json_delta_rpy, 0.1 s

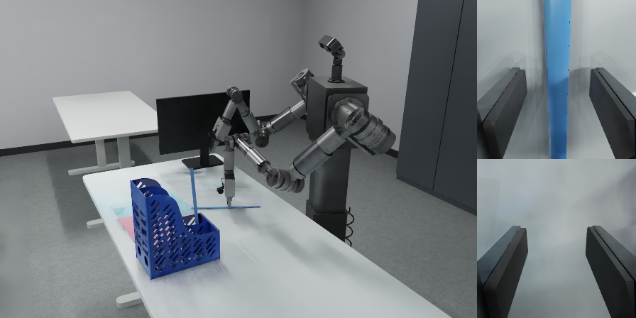R 514 -325 179, 43 5 -90, 10 -100 -1, 31. L 457 -3 21, 0 -3 -100, -4 -100 3, 34. Camera 615 1835 913, -10 -93 -34, -99 11 0

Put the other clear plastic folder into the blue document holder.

{"right": {"grip": 0.39}, "left": {"position": {"x": 0.7, "y": -0.3, "z": 1.5}, "rotation": {"roll": 0.0, "pitch": -0.2, "yaw": -0.2}}}
